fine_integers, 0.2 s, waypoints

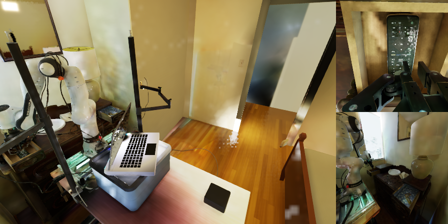R 324 355 114, 24 4 -97, -5 100 3, 17. Camera -1014 479 856, 49 -73 -47, -83 -55 0
32374,35481,11429,-631,28934,570,1661

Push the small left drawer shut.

27902,34474,11721,-339,29129,-444,13
